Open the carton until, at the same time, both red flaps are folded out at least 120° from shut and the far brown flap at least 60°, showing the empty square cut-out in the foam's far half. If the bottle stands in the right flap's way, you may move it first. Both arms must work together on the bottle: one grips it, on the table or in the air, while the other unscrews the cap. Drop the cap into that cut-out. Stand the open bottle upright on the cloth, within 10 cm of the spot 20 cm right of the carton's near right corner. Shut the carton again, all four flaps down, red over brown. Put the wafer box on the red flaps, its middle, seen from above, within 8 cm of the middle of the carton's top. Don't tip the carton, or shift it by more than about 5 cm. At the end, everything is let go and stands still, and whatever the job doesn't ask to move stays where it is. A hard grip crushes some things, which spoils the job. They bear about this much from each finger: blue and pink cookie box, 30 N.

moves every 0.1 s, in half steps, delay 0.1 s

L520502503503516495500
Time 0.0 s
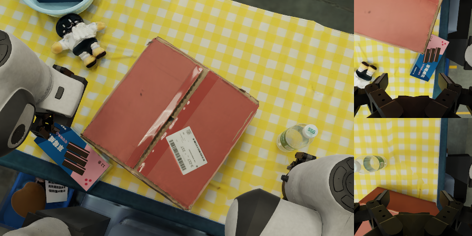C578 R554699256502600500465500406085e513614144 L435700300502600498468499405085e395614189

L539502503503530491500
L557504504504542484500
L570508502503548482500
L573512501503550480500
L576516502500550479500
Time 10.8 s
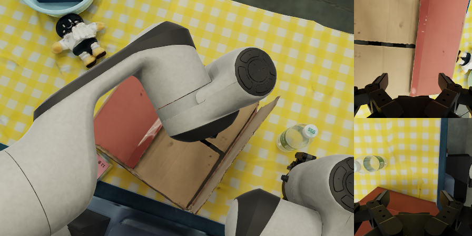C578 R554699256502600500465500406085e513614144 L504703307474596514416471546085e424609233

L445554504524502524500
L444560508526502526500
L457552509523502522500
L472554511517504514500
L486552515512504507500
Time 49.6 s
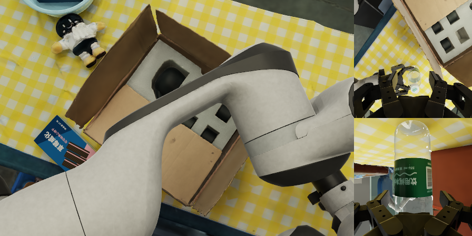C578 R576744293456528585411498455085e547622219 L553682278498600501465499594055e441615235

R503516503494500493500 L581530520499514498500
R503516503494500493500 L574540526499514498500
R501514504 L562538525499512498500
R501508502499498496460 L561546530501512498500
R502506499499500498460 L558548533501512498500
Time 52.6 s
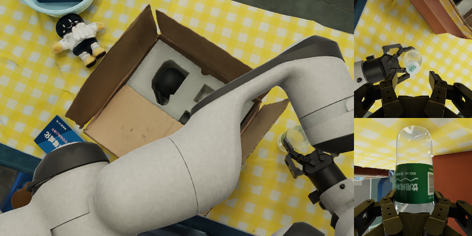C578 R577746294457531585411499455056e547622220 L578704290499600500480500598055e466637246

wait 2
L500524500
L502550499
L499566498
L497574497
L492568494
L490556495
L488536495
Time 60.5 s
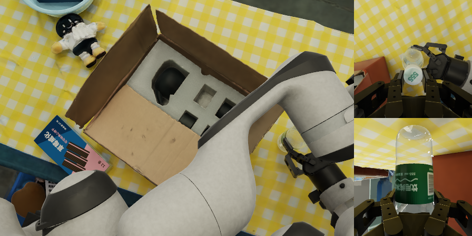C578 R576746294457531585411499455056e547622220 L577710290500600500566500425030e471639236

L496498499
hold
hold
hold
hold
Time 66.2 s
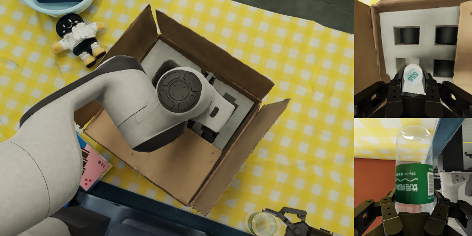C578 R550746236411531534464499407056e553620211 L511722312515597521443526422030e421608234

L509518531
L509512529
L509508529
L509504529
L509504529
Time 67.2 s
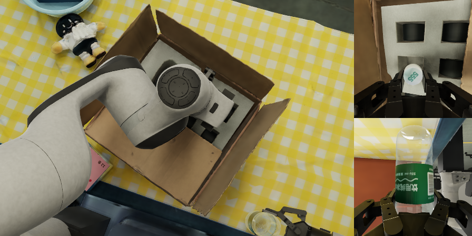C578 R550746236411531534464499407056e553620211 L511724316516596522444527421030e424609235

L504498501
L501498498
L500496494
L498498494
L498498494
L498498494
L498498494
L498498494
L498498494
L498498494
L503506495
L507514494
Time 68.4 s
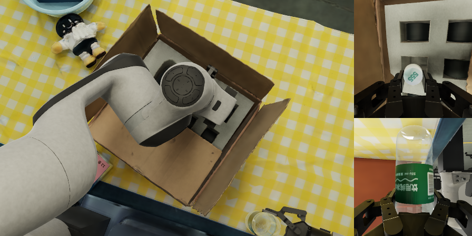C578 R550747236411531534464499407056e553620211 L513725317515596523445527421030e426610235

L510522497
L512530498
L509530502
L508526506
R500502500500500500530 L504518507502500499514
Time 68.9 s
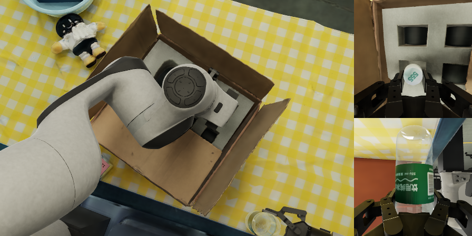C578 R550747236411531534464499407056e553620211 L514726315516596521445526421030e427610235

R500502500500500500530 L505512509502500499511
R500502500500500500530 L505508509502500499511
R498498501501500502521 L505508509502500499506
R499492502501500504510 L502508508
R501490502 L502508508
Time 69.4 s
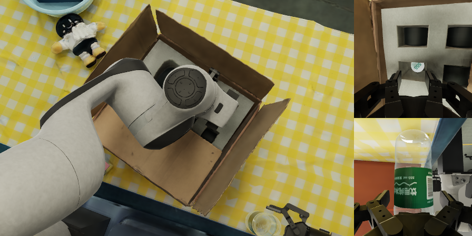C578 R550748236412532534464499407085e553620212 L514728316516596521445527421041e428610235

R501490502 L500506506
R501490502 L499502504
R501490502 L501498504
R502492501 L501496502
R504494501 L502496501
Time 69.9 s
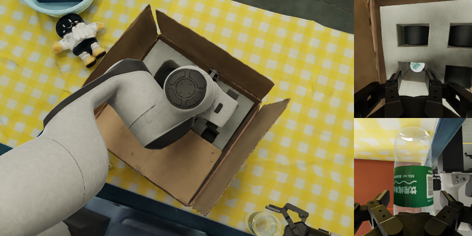C578 R549747236411531534464499407085e553620212 L514729316516596522445527421041e430611236

R506496500
R506498500
R506498500
R526488490 L493474492
R549478481 L487448485
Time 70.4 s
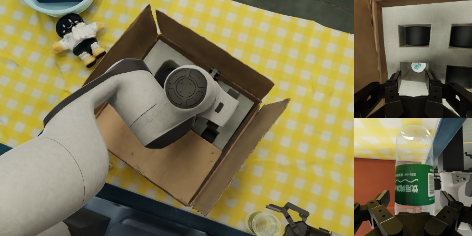C578 R550747237411531534464500407085e554620211 L515728317516596522445527421041e429611236

R570468469 L480422477
R584464460 L474400470
R564472464 L472412471
R562472465494496500500 L474438476
R562470465492496502500 L475468485
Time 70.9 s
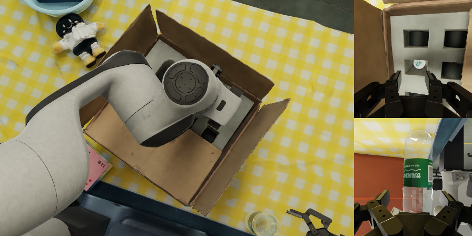C578 R562741233412530537462503408085e556620208 L515717315517596521444527421041e422609234

R559460466494492495500 L476492488
R555450469499490490500 L478502490504498505500
R539436476506486477500 L478504490504498505500
R518418484512482469500 L483500491
R502402493520482461500 L487496491
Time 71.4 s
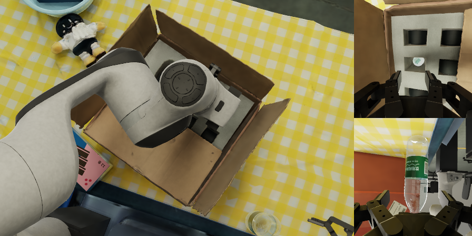C578 R572735228412534533466505406085e556618204 L513716314516596522445527421041e419608233

R493394498524482455500 L489492493
R485392500526484455500 L494490495
R479394500526486455500 L497494497
R477426499517492466500
R477438501516494468500
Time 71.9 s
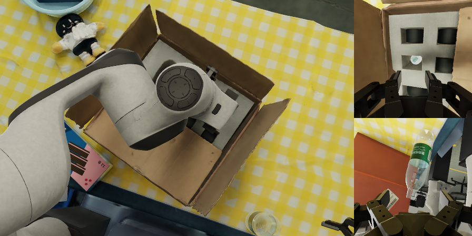C578 R575717228418549528482525405085e543609181 L511714313516596522445527421041e416608233

R479450500514492469500 L501504504
R483458499512492469500 L503504503
R485470498507494475500 L503504503
R486472496506498477500 L503504503
R488476495504498480500 L503504503
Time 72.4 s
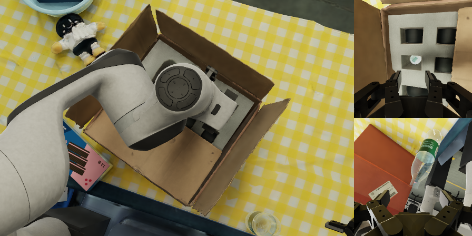C578 R574708229423557529492537407085e533608162 L511714312516596522445527421041e416608233

R490478495504500480500 L503504503
R490480495504500480500 L503504503
R492482494503500480500 L503504503
R489482493503500480500 L503504503
R490482495503500482500 L503502503
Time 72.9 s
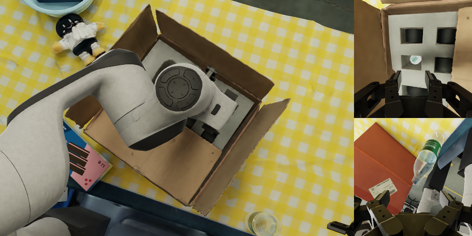C578 R574703229426561529498541409085e529609157 L511714312516596522445527421041e416608233

R490486495503502482500 L503502503
R492492494502504485500 L504500505
R491498492498504488500 L504498505
R491502492497504490500 L504498505
R492504494497504490500 L504496505
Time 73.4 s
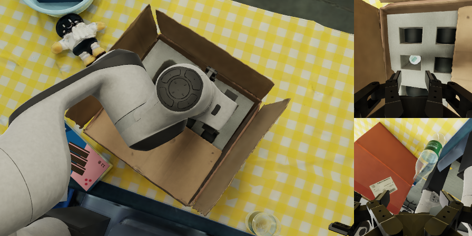C578 R574701229428563530501543410085e527610153 L511715312515596522444527421041e416608233

R492504494497504490500 L504496505
R491500497500504492500 L503498503
R493494498502504493500
R496490499
R499492498
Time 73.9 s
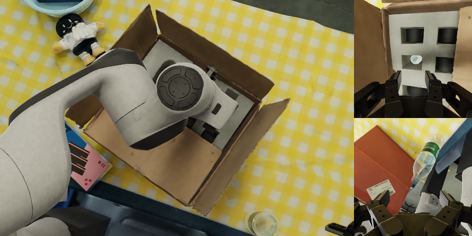C578 R573702228431566529501541409085e525611150 L511715313516596522445527421041e417608233

R500496500
hold
R502504501
R502504501
R504504501
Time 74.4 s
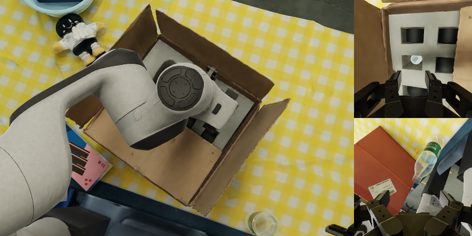C578 R572701228432567531501543410085e523612147 L511715313516596522445527421041e417608233

R504504501
R504504501
R504504501
R504504501
R504504501
R498502507503490495460 L498470501
R493500512507482488460 L497440503
R491498517511476482463 L492420502
R485494519516472478478 L485400500
R483492520520472477493 L480390496
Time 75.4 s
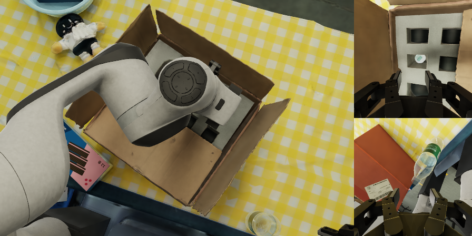C578 R571702229433569528508544410049e523612148 L513709315516596523445528421041e416608232

R480488516522472477500 L477394492
R477486515524472476500 L474394491
R471482515526472474500 L475396493
R470482513524474476500 L477406492
R465482515527472473500 L493422517497504503500
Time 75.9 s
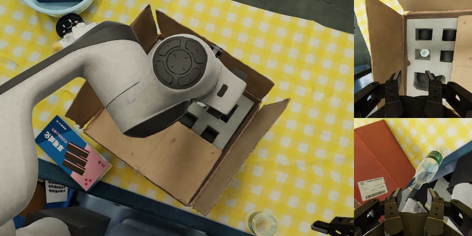C578 R570702233438576522529548417045e523612147 L512690316517596523446529421041e409607231

R463482515529468472500 L508438539495506506500
R468484512527474477500 L511460538495506506500
R468484512525474478500 L526480553491504505500
R470486511525474478500 L540496563489504505500
R472488511524474476500 L546504570489504505500
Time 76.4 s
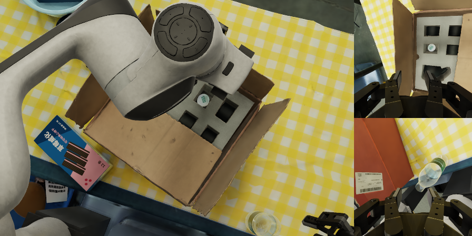C578 R566700237445581521548551429045e520615141 L513679322516596524445529421041e411607231

R469488514524474476500 L553504578489504505500
R469486514526472476500 L556500581489504505500
R469486514525472478500 L555496578489506505500
R469486514525470478500 L553492580490506503500
R467486514523468479500 L556488581490506503500
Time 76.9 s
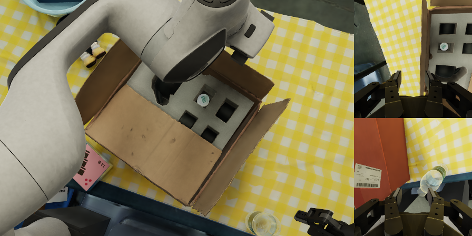C578 R563700240453586521565549443045e519618136 L521680337513597521444524421041e428611238

R468486512521468481500 L551486572490506503500
R467486514521464481500 L537494547492506502500
R465486517523458479500 L526502524494506500500
R465484521525454478500 L518528503493506498500
R461484522525452478500 L510548491493506496500
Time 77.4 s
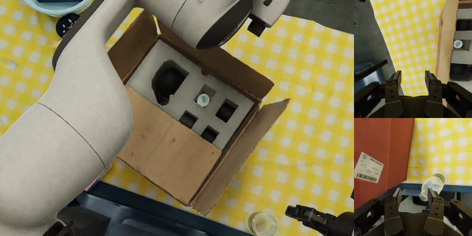C578 R559699244459589519581545463045e520619133 L527682348510598520444522420041e442618245

R461484522525452478500 L505560488493506496500
R460484520524452476500 L502570485494506493500
R462484520524450476500 L485552463494506493500
R462484520525450478500 L470530440496506493500
R461484518525452478500 L453510418495504491500
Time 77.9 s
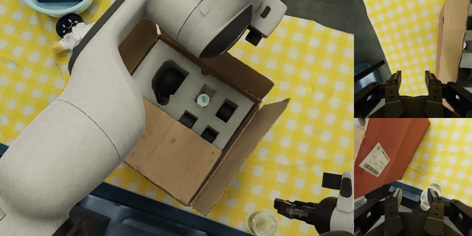C578 R554697249467593516593535493045e524620131 L527694348508598519443520420041e443619245

R463486517525452478500 L439496399496504493500
R471488509520464484500 L443488408496504493500
R479488500516478491500 L440498405496504495500
R486490494511488497500 L438510406496504495500
R491490492510492499500 L440520410
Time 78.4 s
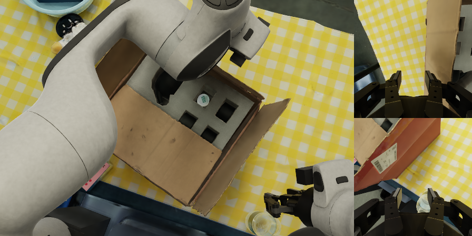C578 R549696253472595517595525516045e528621130 L520697338510598517443520420041e434613240

R493492492510494499500 L441534409
R493492492510496499500 L441544409
R493492492508496500500 L445548414
R493492492506498500500 L449558419
R496494495 L452564424
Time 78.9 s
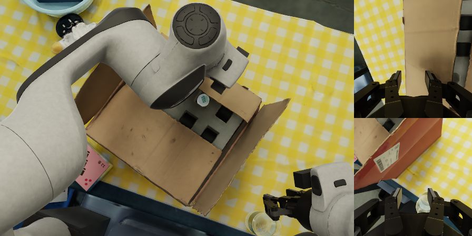C578 R549696253473594518595524519045e527623128 L512705327510598517443520421041e424610236

L459558433
L464564442
R502502501 L470568448
R501504504500496500500 L460522464492502494500
R498506507501492498500 L450476479487502491500
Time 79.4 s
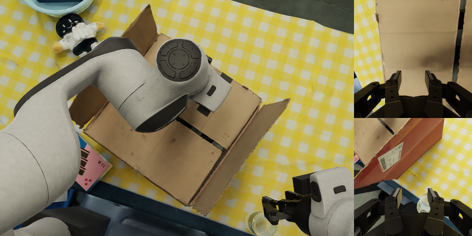C578 R548695252473594521595523520045e527625125 L507719319511598516442519421041e421609235

R496506507501488498500 L448438493482502489500
R493508511503486497500 L440410495475504485500
R491508511503484497500 L438398494472506483500
R491506511503484497500 L443402492472506483500
R493506511503484497500 L449406490472506483500
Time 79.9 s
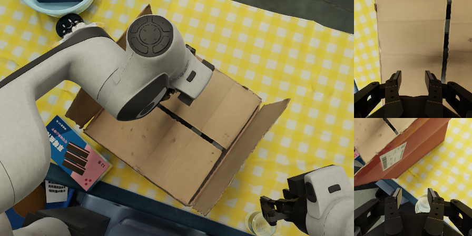C578 R547696253473594521594521528045e529625125 L497710321514599508443515419041e414607233

R493506511503484497500 L453410489470506484500
R493506511503486497500 L457418490470508484500
R493508511503486497500 L458416492470508484500
R493508511503484497500 L457414494472508483500
R493506511503486497500 L458418494472508483500
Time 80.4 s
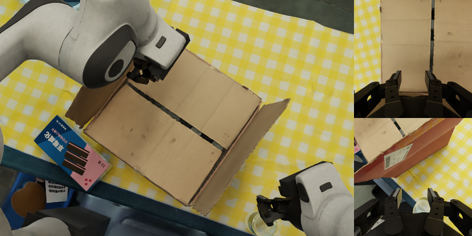C578 R545697254473594521591518537045e531625125 L487695323520598494444506418041e406607232

R493506511503484497500 L451426502476508482500
R493506511503484497500 L443436511478508484500
R493506511503486497500 L449450511481506485500
R493508511503486497500 L445468519486506488500
R493508511503486497500 L443480527488506489500
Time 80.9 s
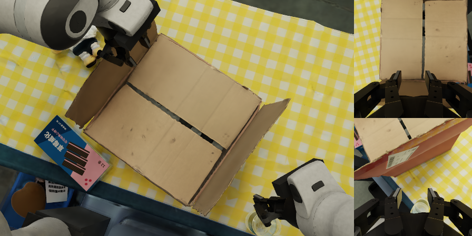C578 R544698255472594521587515546045e533625125 L476684328524596484443501418041e404607233

R493508511503486497500 L447490531491506490500
R493506511503484497500 L442496538491506492500
R493506511503484497500 L440498543493506492500
R495506510503484497500 L444498542493506492500
R493508512503484497500 L444498544493506492500
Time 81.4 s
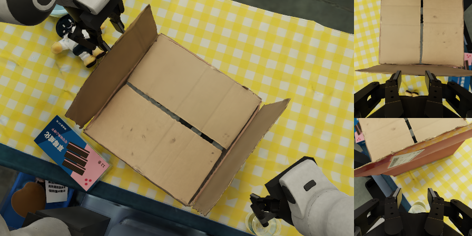C578 R542699256472594521583512555045e535625126 L462683336525595483443500418041e404607235

R491508513503482497500 L446496543493506492500
R489510514505480494500 L467512529493506492500
R490510516505478494500 L489528514494506493500
R490510516505478494500 L508556498494506493500
R490510516505478494500 L519576492493506492500
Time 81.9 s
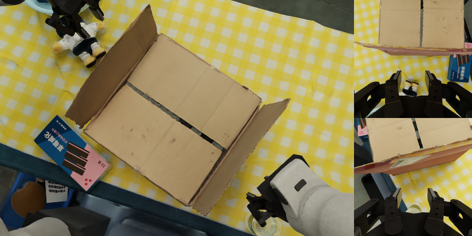C578 R540700257472594521576508565045e538626126 L452686343524595482443499418041e408608238

R495508512501484498500 L518564490495506489500
R495510512501484498500 L516574489497506489500
R495510512503484495500 L514580490498504488500
R498510513501488496500 L514560490498504488500
R480508525499492498500 L530534474498504488500
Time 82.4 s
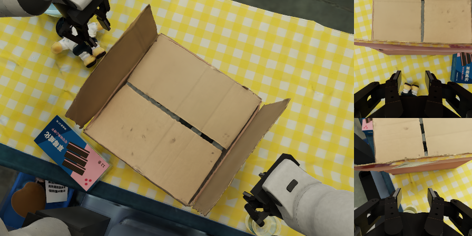C578 R538701258472594521568504573045e541626127 L453699343523595481442497418041e412609241

R465508536 L549508462498504488500
R451508546 L569492450498504488500
R441510555 L582486438498502488500
R431510562492504500500 L588488426498500486500
R424510569491506498500 L591492419498500486500
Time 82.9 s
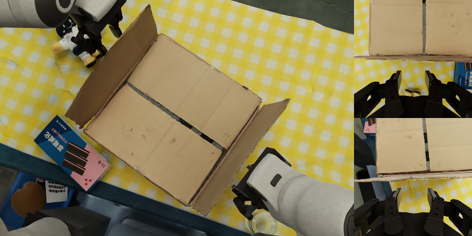C578 R531701263471593523564501577045e545625130 L461703340522595480441497419041e414609241

R421518572489506499500 L586504416498500488500
R422524575489508499500 L581516415498500488500
R437524567489508499500 L564518427497500490500
R440538566489508499500 L558530430497502490500
R440548566489506499500 L555538433497500490500
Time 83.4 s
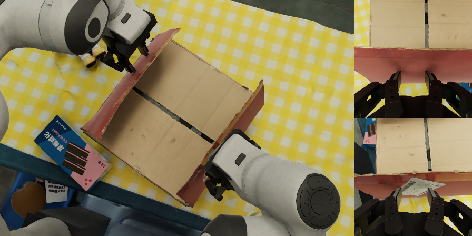C578 R518703271471593523564501577045e546618141 L475706330523595481441498419041e413608238

R449546559491506498500 L549534440497500489500
R453552554491506498500 L544536445497500489500
R459554550491508498500 L538534453495500489500
R463552544491508498500 L532532459495498489500
R470546540491508498500 L528528467495498489500
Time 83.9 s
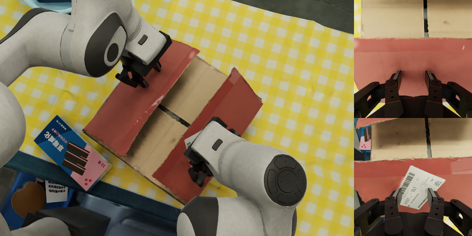C578 R510710278471593523564501577045e545613153 L482713324523595481440499420041e414608237

R475542535491508498500 L525528472495498491500
R481536533491506498500 L524526476497500490500
R482532530492506500500 L523524479498500492500
R484530530494506500500 L523522479498502492500
R486530529494506500500 L523520479497502490500
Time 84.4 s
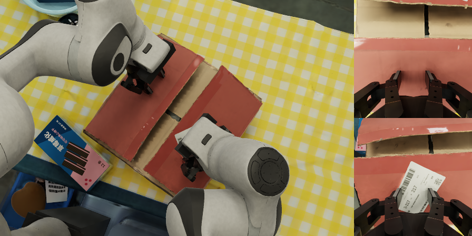C578 R506716280472593522564501577045e543610161 L484718321524595481441499419041e415608237

R487530527494506500500 L521520479495502491500
R489530526494506500500 L521520479497502490500
R491526526494506500500 L518514482497502490500
R492522523494504500500 L516510483497502490500
R494518523494504500500 L514504483497502490500
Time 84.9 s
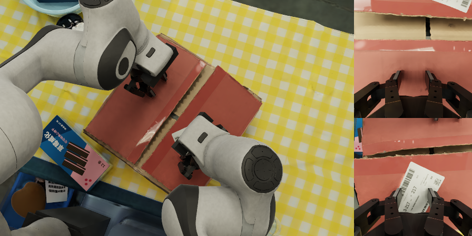C578 R505718281472594522565501576045e542609164 L485721320524595481442498419041e417609238

R494514523494504502500 L514502483497502490500
R494514523496504501500 L514502483497504490500
R494514523496504501500 L511502486498502494500
R497516518 L505500490
R500518513 L503498495
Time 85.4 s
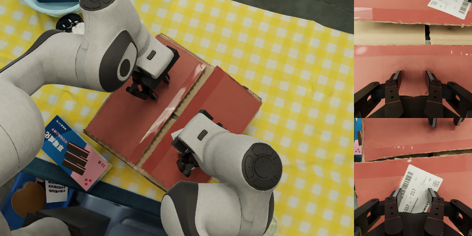C578 R504718283471593522566503575045e541609166 L487722319527594480441499419041e417609238

R502516506 L499496498
R502510501 L498496499
R501504498 L496496499
R499498496 L498496499
R498494494 L499496498
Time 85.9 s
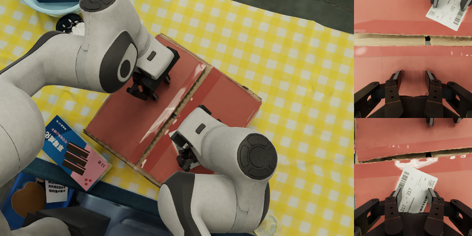C578 R504721284473594520566503575045e539608170 L487722319527594480441499419041e417609238

R498494494 L501496496
R498494494 L501496496
R498494494 L499496496
R498494494
R498494494
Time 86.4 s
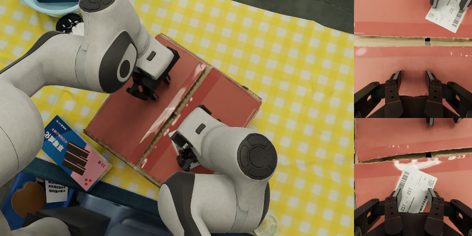C578 R504721285473594520566503575045e539608170 L487722319527594480441500419041e417609238

R498494494
R498494494
R498494494
R498496494
R498500494
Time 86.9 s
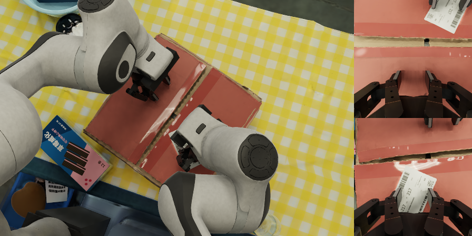C578 R504720285472594521566503575045e539608170 L487722318528594480441500419041e417609238

R500502494
R501504496
hold
hold
hold
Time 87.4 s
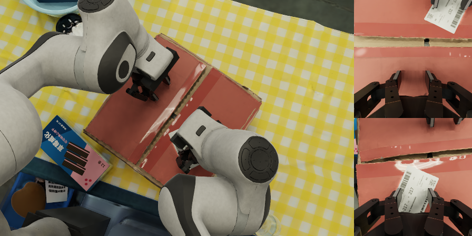C578 R504720284472594520566503575045e539608168 L487722318528594480441500419041e416608237

hold
R472476490497500497500 L463480496501502502500
R443452477496502495500 L428458490
R426438468494504493500 L404444485503504503500
R423432467496504493500 L395434477
R437438471495506491500 L403434470501504502500
R441456472495506491500 L407446467
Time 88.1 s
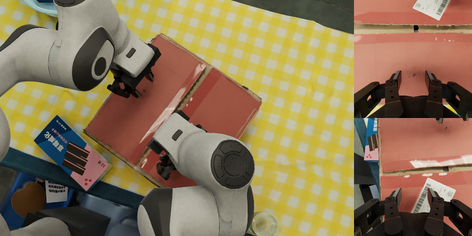C578 R492713279472594519565504576045e539609164 L475715319526595481440500420041e407607234

R441472472495506489500 L407458469501504504500
R443484475495504489500 L413470474502502506500
R434492474494504487500 L408482473502502506500
R427494474494504487500 L405490474502502506500
R426496474494504487500 L407496474502504506500
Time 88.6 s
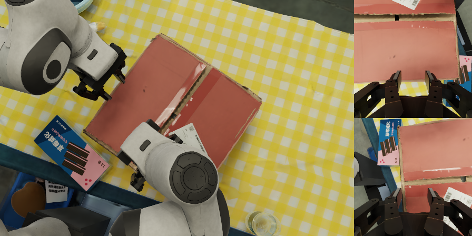C578 R480708273475595517566504575045e538609159 L459708315525595481439501421041e393608225

R421498473494504487500 L403498475504504505500
R420500476494504487500 L400498473504506505500
R423502479494504487500 L403496475503506503500
R419506480494504487500 L401496475503508503500
R415510482494504485500 L399494476503508503500
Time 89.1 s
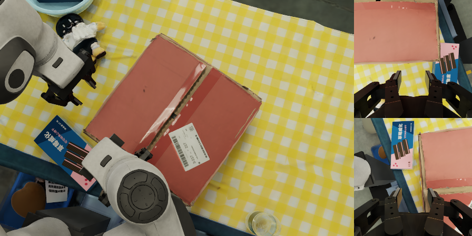C578 R465707265478596516566503575045e536609159 L442709312522596482438500421041e384610217

R414512486494504485500 L403496477503508503500
R417520489492504486500 L401496475504508505500
R422528492492504486500 L401496475504508505500
R429532494492506486500 L403496477504506505500
R444550500494506487500 L401496475504506505500
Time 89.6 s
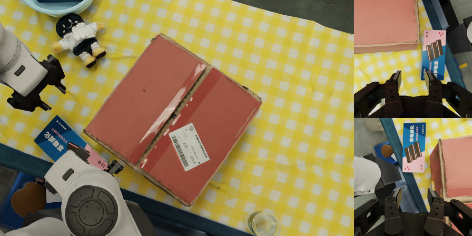C578 R452707259482597514566502575045e532608162 L425709309520597483436500423041e378613209

R456566507495504489500 L399496476504508505500
R467576510498504492500 L403496477504508505500
R475592516498504494500 L403500477504508505500
R481606514498504494500 L403506477504508505500
R484598511498504494500 L416508479504506505500
